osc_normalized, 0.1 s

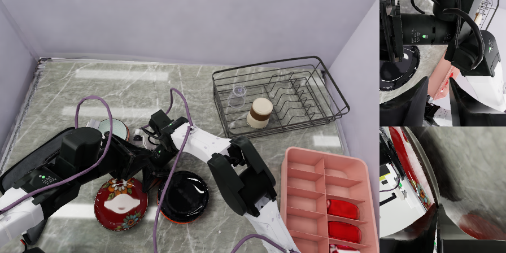R 245 92 26, -46 65 -60, 34 -50 -80, 4. L 273 74 192, 62 -52 -59, 45 -37 81, 32. Camera 4 -38 827, 49 0 -87, 3 -100 2

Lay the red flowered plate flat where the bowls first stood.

[0.000, 0.000, 0.002, 0.000, 0.000, 0.000, 1.00, 0.000, 0.000, 0.000, 0.000, 0.000, 0.000, 0.26]
